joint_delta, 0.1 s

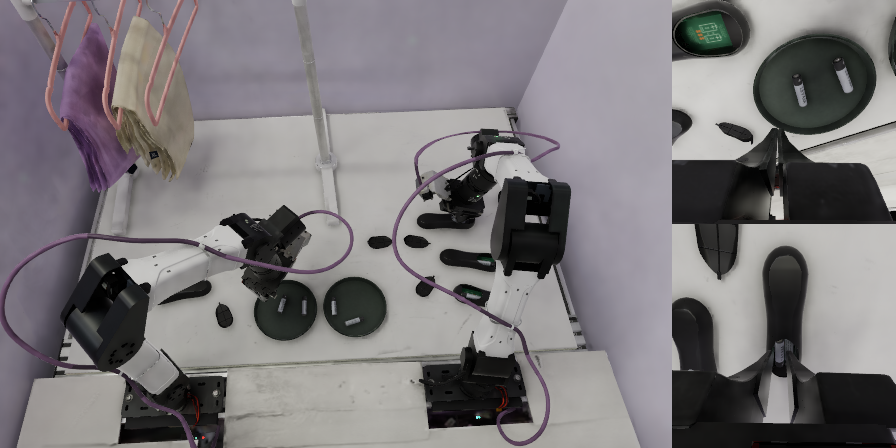R joints -9 117 86 -61 -19 -97, 381 -339 40, 2 32 -95, 100 -3 1, 14. L joints -45 93 62 -53 -3 -12, 190 117 68, 11 -4 -99, -55 -84 -3, 3. Camera -166 -26 967, 50 -1 -86, -5 -100 -1

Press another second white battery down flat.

R500500500500500500499 L462506485548483303501
